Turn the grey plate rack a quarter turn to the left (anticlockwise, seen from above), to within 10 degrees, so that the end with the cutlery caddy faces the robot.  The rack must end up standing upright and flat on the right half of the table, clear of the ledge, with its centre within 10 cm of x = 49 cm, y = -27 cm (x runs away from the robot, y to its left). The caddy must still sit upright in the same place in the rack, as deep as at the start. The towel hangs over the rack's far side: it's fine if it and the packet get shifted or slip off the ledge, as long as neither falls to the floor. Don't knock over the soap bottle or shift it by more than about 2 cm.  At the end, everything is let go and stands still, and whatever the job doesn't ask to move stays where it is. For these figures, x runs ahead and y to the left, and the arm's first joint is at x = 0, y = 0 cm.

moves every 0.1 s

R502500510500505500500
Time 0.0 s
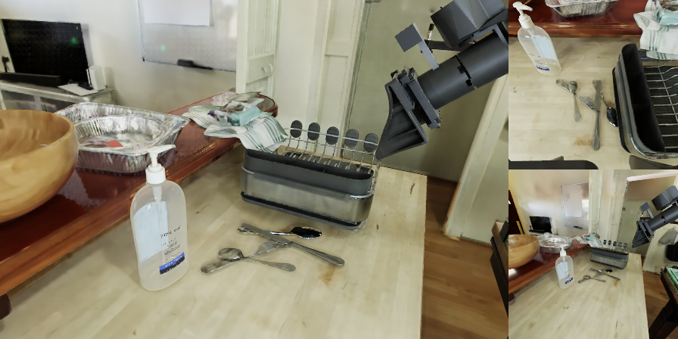C526 R555551377431565532541499591074

R503500520500509501500
R506502542500519501494
R509506560500528501494
R512514573500535500492
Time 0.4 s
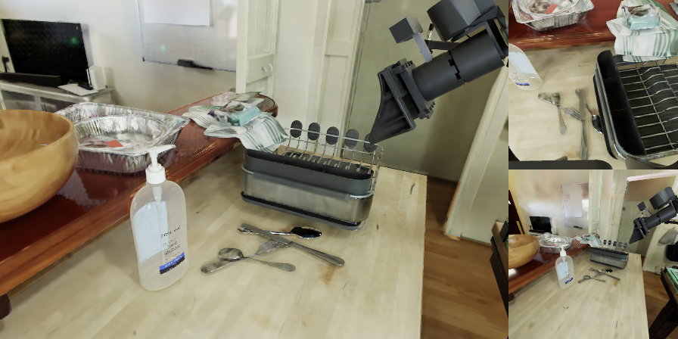C526 R556550390435561545557500582065

R515521577499538500500
R516525578499540500492
R516527577499540500500
R516531576499541500492
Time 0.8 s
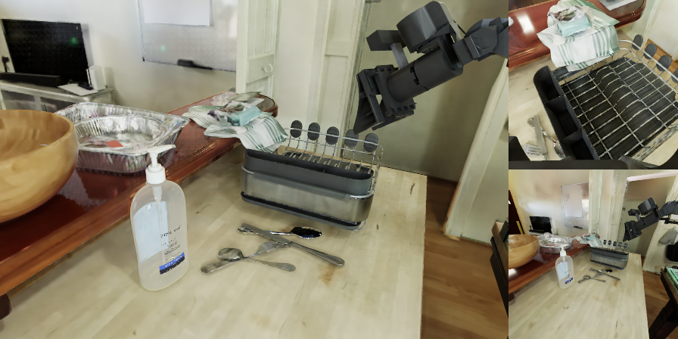C526 R559556414456560566584501554055

R517534575499542501500
R517539573500542501494
R517541570500542502500
R516546567500542502500
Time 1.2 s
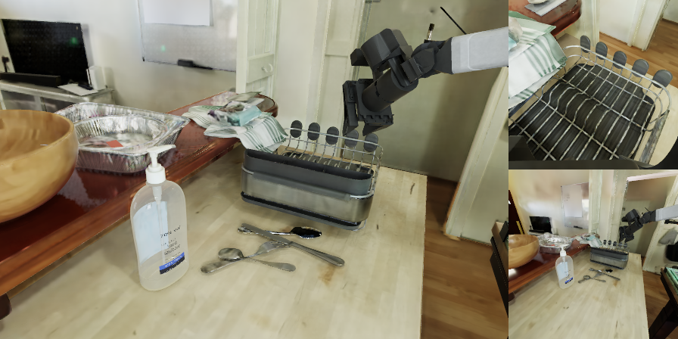C526 R562565435481560577598503522050

R515550565501543502500
R514552556501541502500
R514554548501539501500
R512544535502531501500
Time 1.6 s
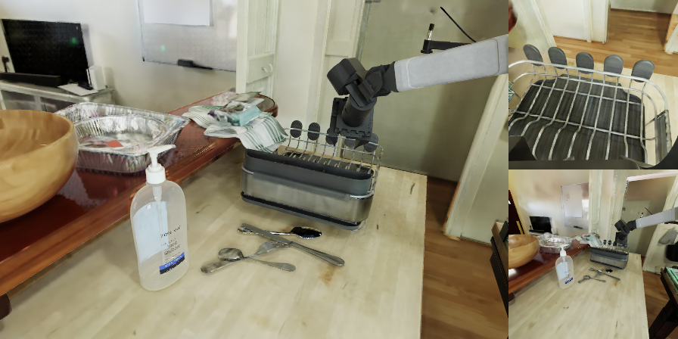C526 R564582455514561578598504480050

R510534526503525501500
R509520514503516501500
R507512509503510500500
R508511505501506499500
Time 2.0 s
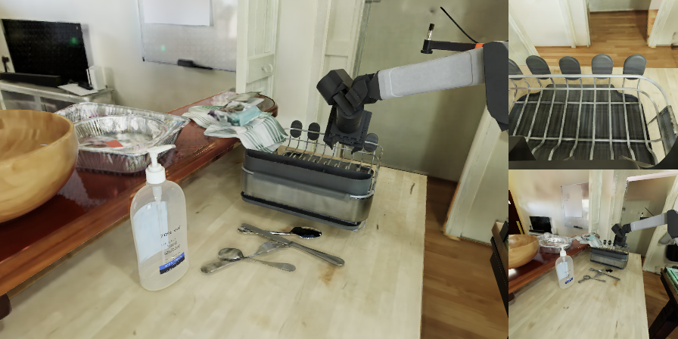C526 R565586460523559577594507466050

R507512504500504498500
R507513503499503498500
R507513503499503498500
R506513502499503498500
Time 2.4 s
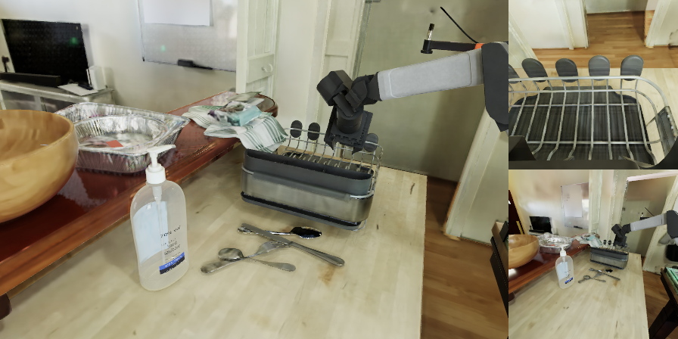C526 R566587460526559577593507464050

R504510501
R501505500
hold
hold
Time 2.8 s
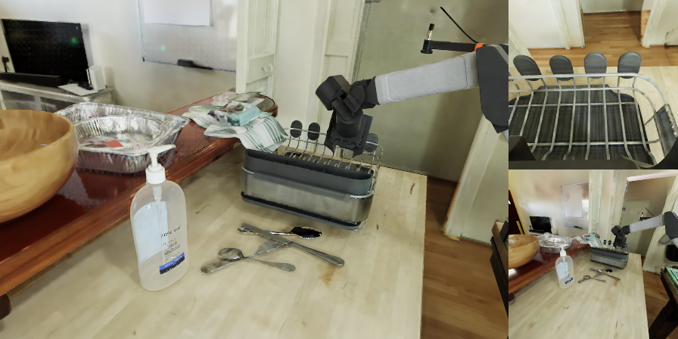C526 R567589461527559576592506462050

hold
R499510497497499499500
R499520495494499499500
R500532495493499498500
R499539495493499497500
R499539496493499497495
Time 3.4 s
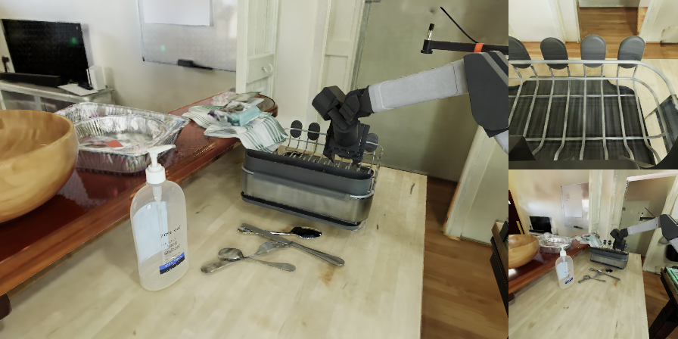C526 R567597460530561573592500462048

R498537497494499498495
R497531498496499499495
R498528498496499499500
R497521499497498500460
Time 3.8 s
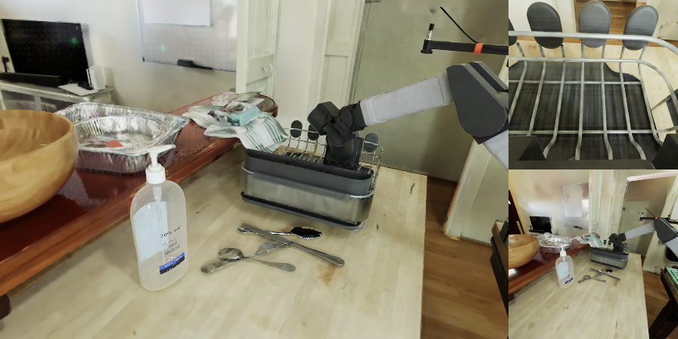C526 R567606460531563571592498461036

R497519499497498501460
R500515497497498499468
R501515497497498499468
R501515497497498499468
R501515496497498499490
R501515496497498499490
R501515496497499499490
R501515496497499499490
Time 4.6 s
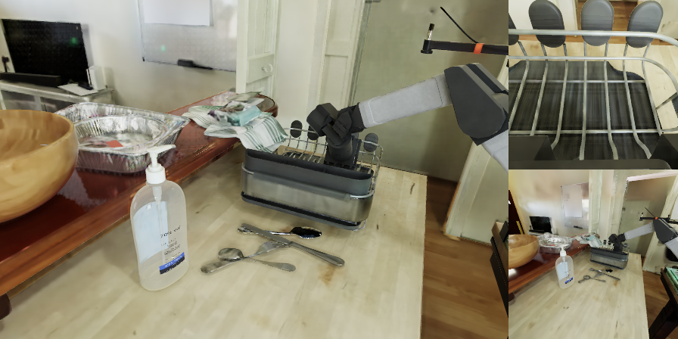C526 R566607460531563571592499462032

R501515496497499499490
R502499500498497499490
R504484504500496500490
R507484510500491500490
R511484515500486500490
R517484520499480500490
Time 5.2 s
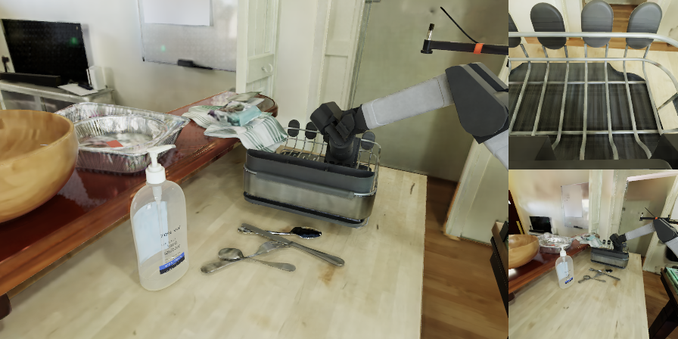C526 R566607463527561574594500466031

R521484521497475499490
R521483521496471498490
R519483520496468497490
R515484516497467496490
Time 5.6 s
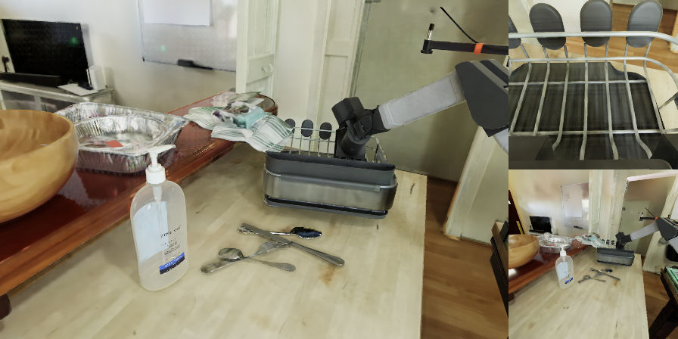C526 R573607473508562578599502488031

R510484513498465496490
R504485508498464496490
R499485505499462496490
R492486501500461497490
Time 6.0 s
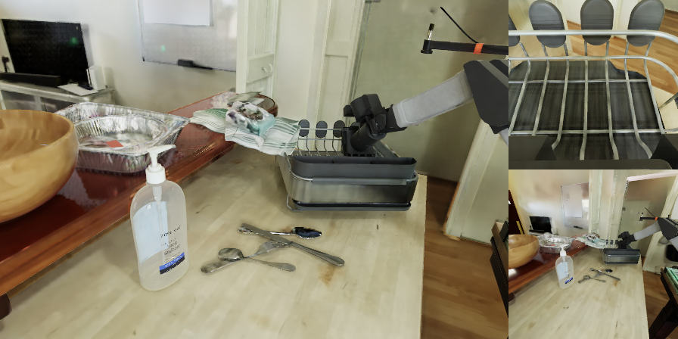C526 R578607479490564576599502512031

R485487499500459497490
R479487496501458498490
R474487495501457499490
R470487494502456500490
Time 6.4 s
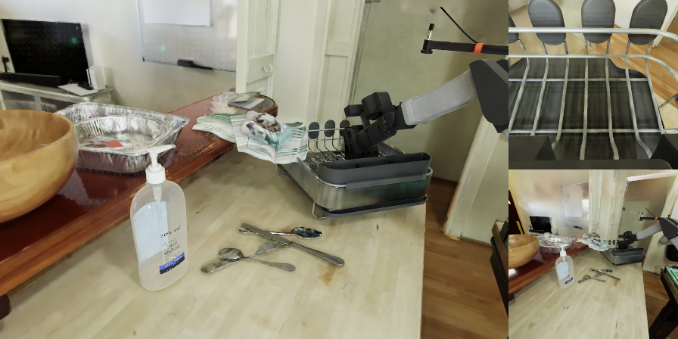C526 R578607480472566570593500537031

R467487494502456501490
R465488492503456502490
R464488491503456503490
R462490488503456503490
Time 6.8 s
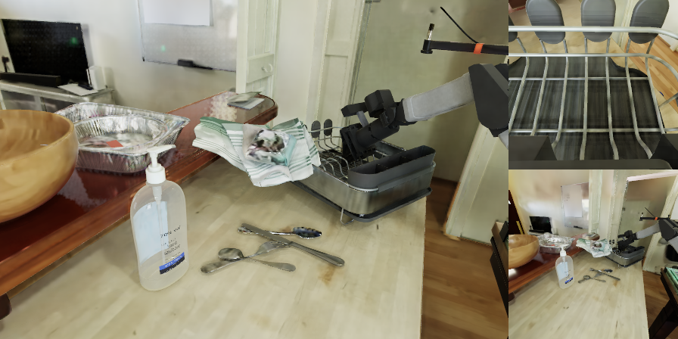C526 R575607481454567558579501562031

R462491487503458504490
R465492486503465505490
R467493485503468505490
R470494485503471505490
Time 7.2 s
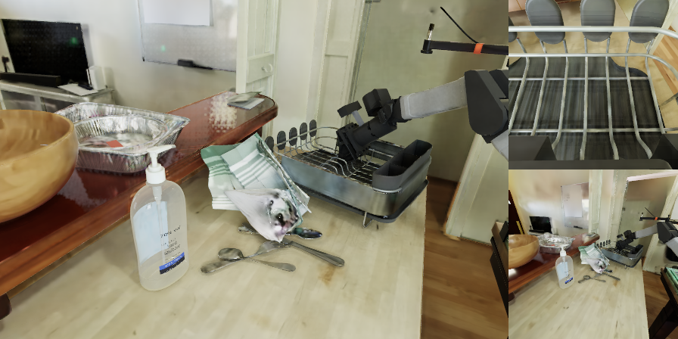C526 R571607480442567546562501578031

R470495485503472505490
R472496485502475505490
R474498485502477505490
R474499484502477504490
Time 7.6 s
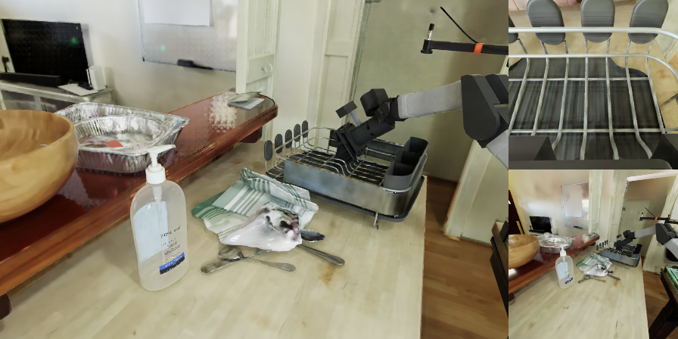C526 R568607479436567538552501585031

R475500484502479504490
R477500485502481504490
R479500485501484504490
R480500486501485504490
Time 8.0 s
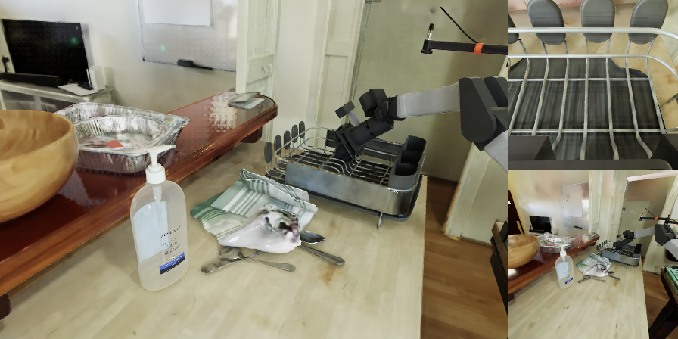C526 R567607479434566535548502588031

R480500486501486504490
R480500486501486504490
R481500486501487504490
R483500488501488503490
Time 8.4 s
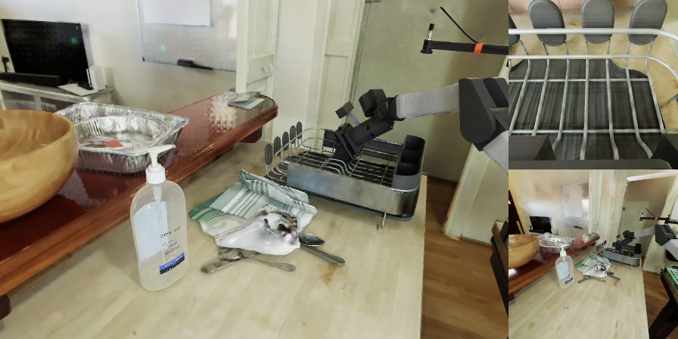C526 R566607478431565532543502590031

R485500490501491502490
R487500491501493502490
R489500493501495502490
R492500494500496501490
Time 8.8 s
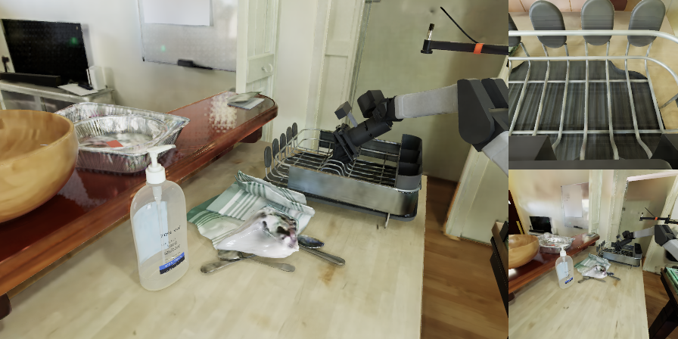C526 R564607477428564528538502592031

R495500495
R497500497
R498500498
R499500498
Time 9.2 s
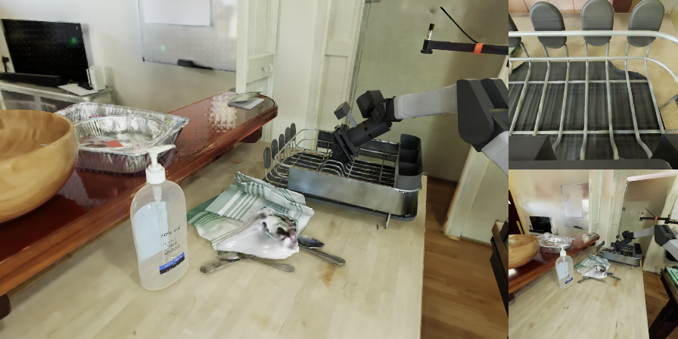C526 R563607476427563527537502593031

R499500498
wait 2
R500500499500500500514
R501500501500501500511
R501484501502501500510
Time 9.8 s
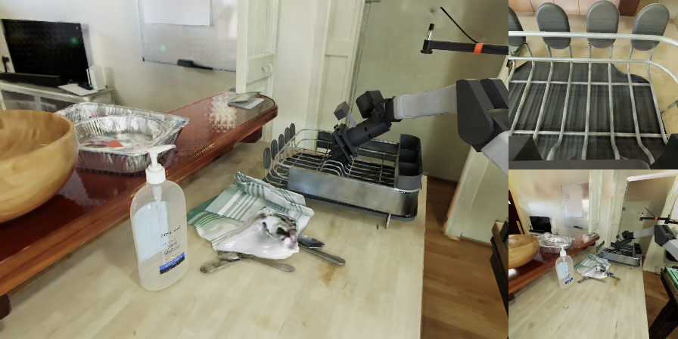C526 R562606476426562526533500594043

R504469501501504501500
R505449502503506502500
R504430502505507504500
R504412503508507505500
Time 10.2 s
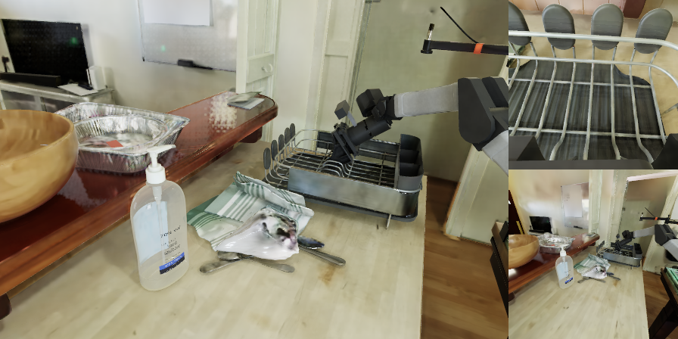C526 R562603475426563525531498595042

R503399505512507507500
R505401501510507507500
R510412497506508505500
R522435491502510502532
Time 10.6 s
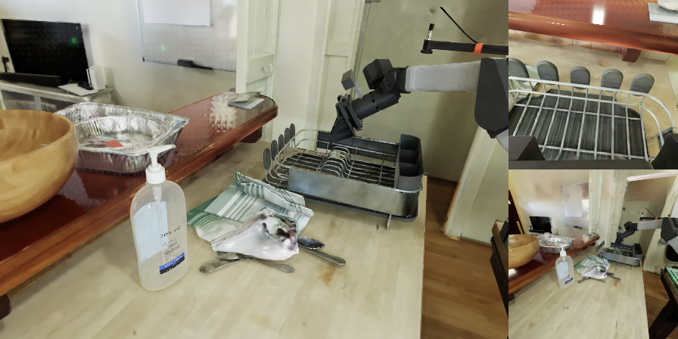C526 R559582472421556526527493596048

R530448490502512501532
R529459494502513500519
R526466503503513500500
R523473510503513500500
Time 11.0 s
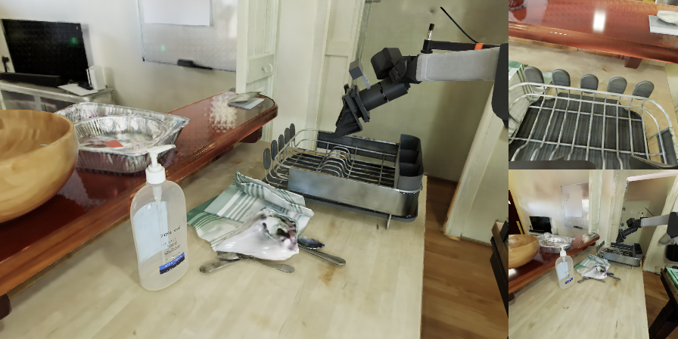C526 R560575467421555526526492596074

R523479510501513500500
R523479511501513500500
R523477512502513500500
R519477510501512500500
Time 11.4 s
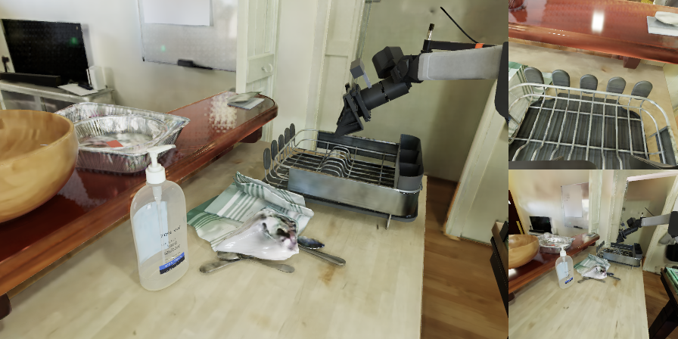C526 R561573467421555528528491596074

R517482509501511499500
R513492508499508499500
R507501505499505499500
R502504503
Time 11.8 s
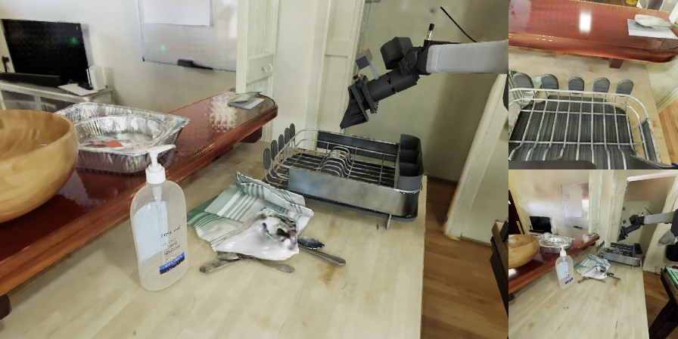C526 R565569469424555535535490593074

R500504501
R499504500
R499503500
R499503500
R499503500
R499503500
R499503500
R499503500
R499503500
R499503500
R499503500
R499503499
R499503499
R499503499
R498503496
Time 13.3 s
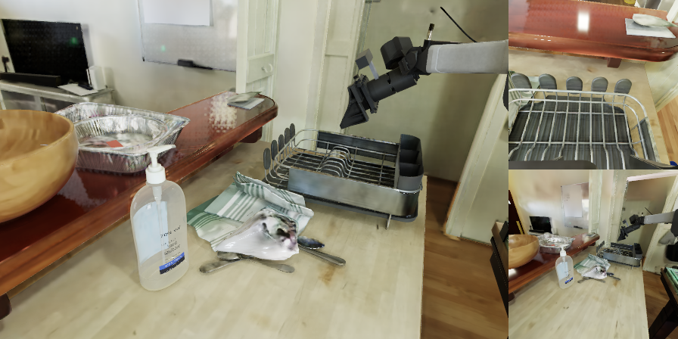C526 R565569469424555536537490592074

R497503493499500499500
R496502484498501499493
R495497478498503499493
R493489470499505499494
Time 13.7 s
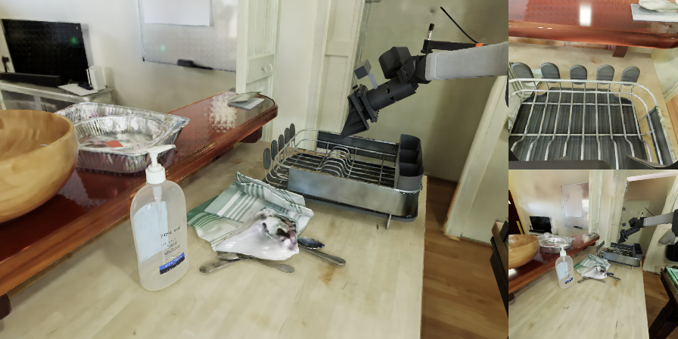C526 R566576466426558534537494593065

R489477467501505499500
R487472464501506500491
R489475464501507500500
R492483461499509499489
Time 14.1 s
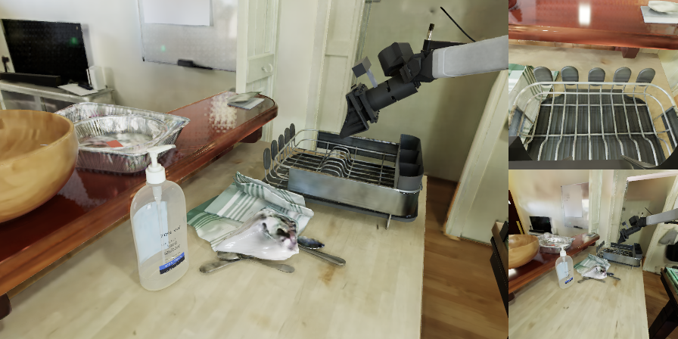C526 R562573454427559535540494592053

R492488459498509498495
R492490457498510498488
R491489455499510498500
R492490452498511498487
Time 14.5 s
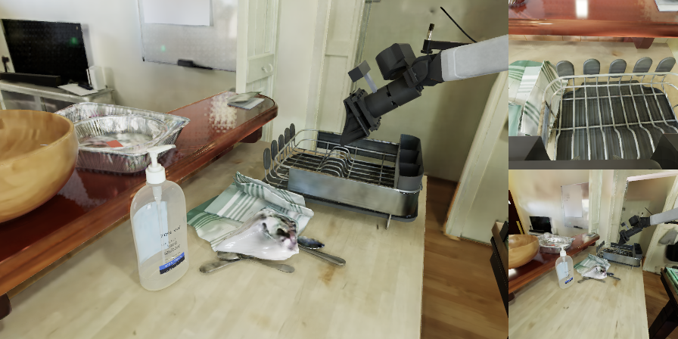C526 R558573440431562537544496590036

R492492451498512498495
R492496448498513498486
R492500445498514498493
R492505441497515498484
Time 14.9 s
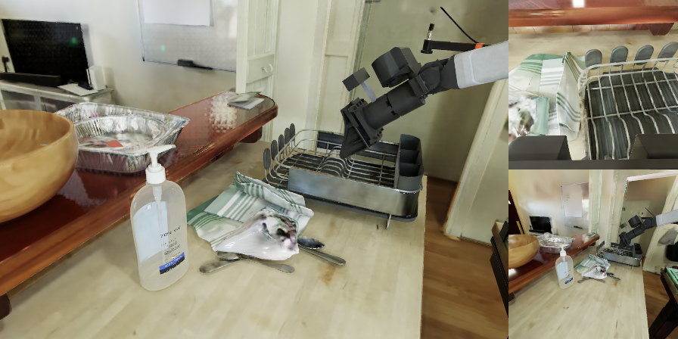C526 R554576421436566539549497587016

R493509440497516498492
R493515441497518498484
R493520443497518498494
R494529448497519498500
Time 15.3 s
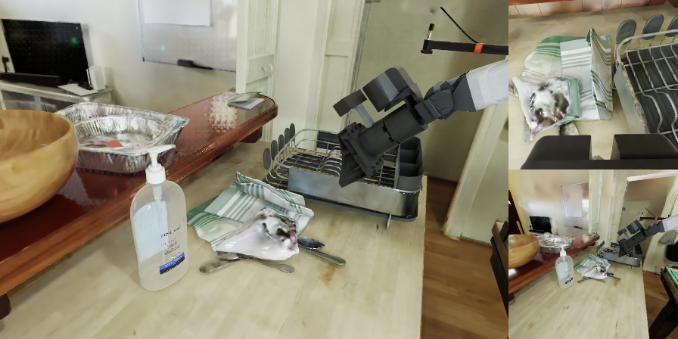C526 R549584399443571541557499582000

R495535454497519498500
R496542466497519499500
R496550476497519498500
R500550487497517497500
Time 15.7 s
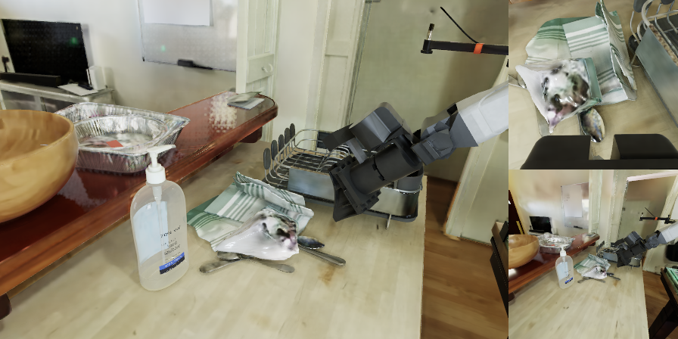C526 R545598387449573545567500575000

R504543493497514496500
R504522499499510498500
R502507500500506500500
R501502499501504500500
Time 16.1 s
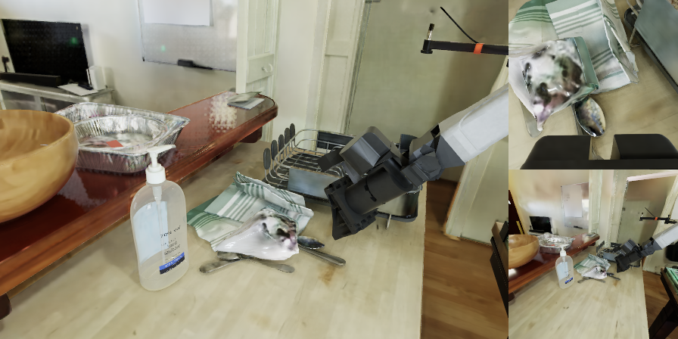C526 R546605387455576547572500569000

R501502498
R501502498
R501502498
R501502498
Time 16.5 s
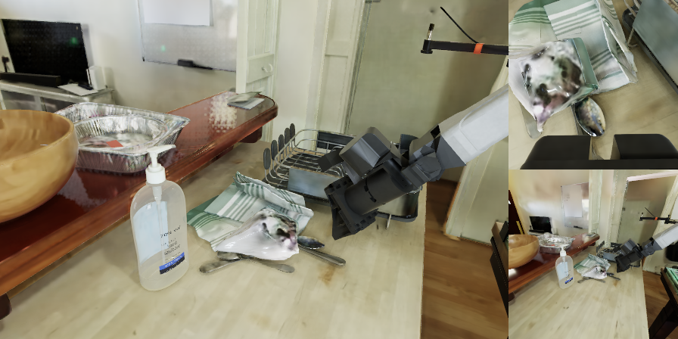C526 R546605387455575548573500568000

R502502499
R501502499
hold
hold
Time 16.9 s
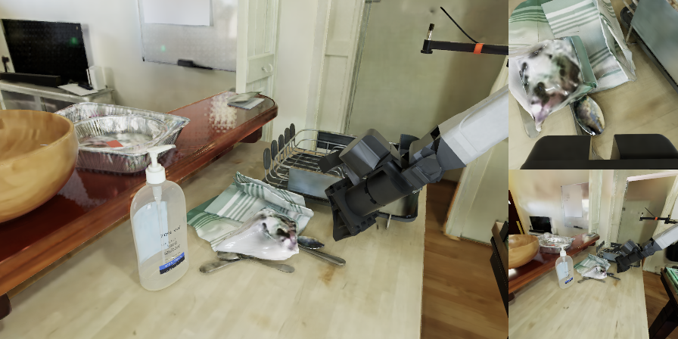C526 R546606386456575549574499567000

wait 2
R498501502
R496501504
R494502505
R491500507
R488497509
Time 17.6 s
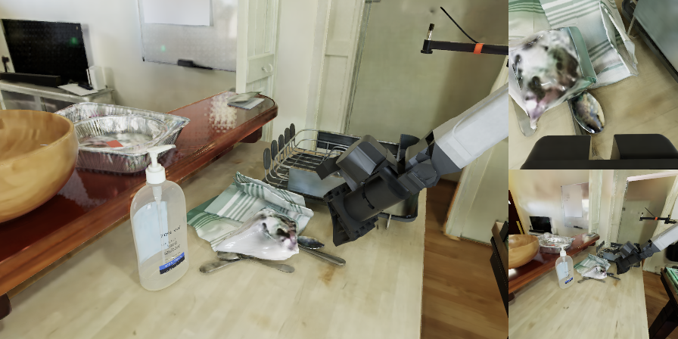C526 R546609386458577548574498567000

R485494511501500503500
R484492512501500504500
R484492513501499504500
R485493512501499503500
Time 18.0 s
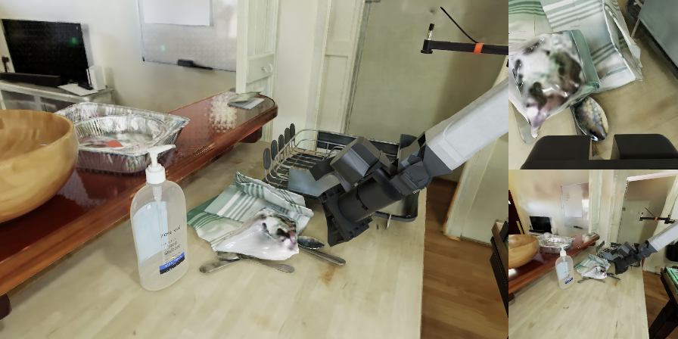C526 R544610387458577549574498567000

R486494511500499503500
R486494512500499503500
R486494513501499503500
R486495513501499503500
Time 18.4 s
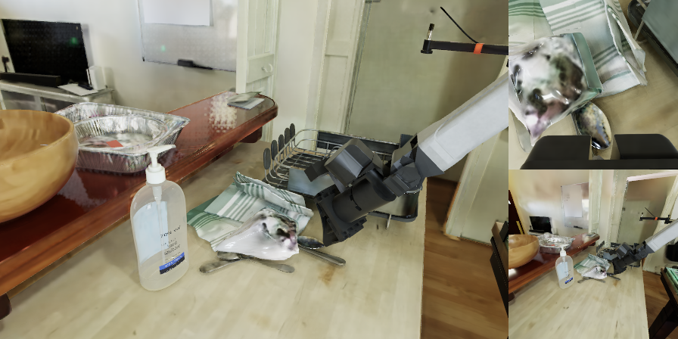C526 R542611388458576549574498567000

R486495513500499503500
R487495513
R486495514500498503500
R487494512501498503500
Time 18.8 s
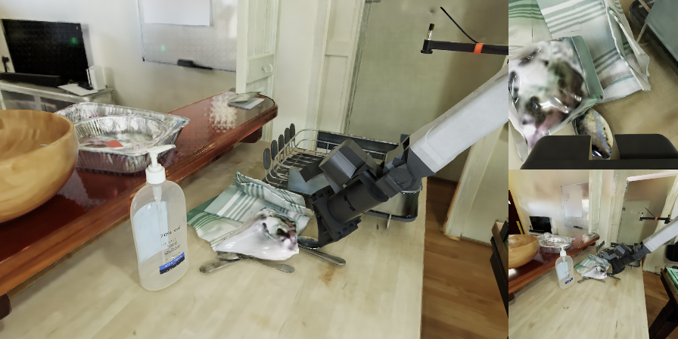C526 R540613390458576549575498567000

R487496511501498503500
R488497511500498502500
R488498511
R489498511
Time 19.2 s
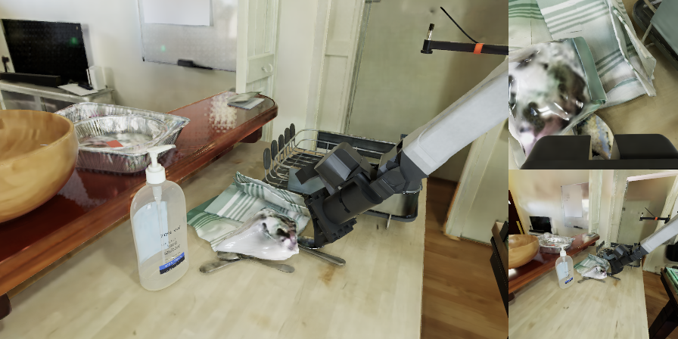C526 R538614391458576549575498567000

R489498511500498503500
R489497510500498503500
R491500509
R492502507
